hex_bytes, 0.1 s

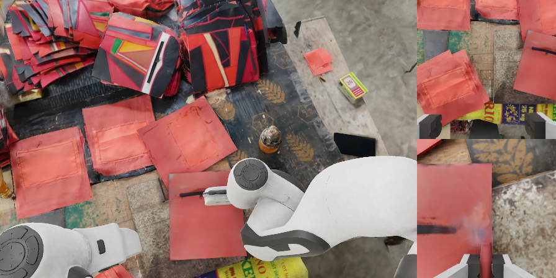R 90 945 178, 1 100 0, 100 -1 6, 9. L -220 686 11, 1 100 0, 95 -1 32, 78. Camera 987, 0 93 36, 100 0 0

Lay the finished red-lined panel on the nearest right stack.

7F37C973B800800800FFF800800800800800800000
